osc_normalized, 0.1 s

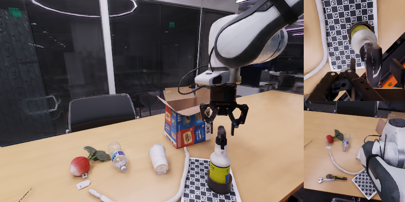R 377 41 250, -6 -6 -100, -72 -69 8, 60. Camera 56 434 501, 88 -38 -29, -40 -92 -2

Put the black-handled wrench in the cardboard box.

[-0.006, 0.101, 0.051, 0.003, -0.011, -0.090, -0.15]
